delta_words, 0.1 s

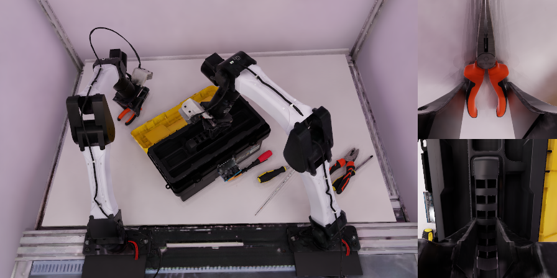R -31 775 478, -51 79 -34, -58 -3 81, 25. L -332 940 690, 14 97 19, 84 -1 -54, 52. Camera 956, -4 86 51, 100 4 0

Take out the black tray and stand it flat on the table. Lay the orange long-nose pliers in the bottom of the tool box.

R right 7 up 51 near 6 tipaway 7 ccw 1 tipleft 5 close 25 L up 3 close 40
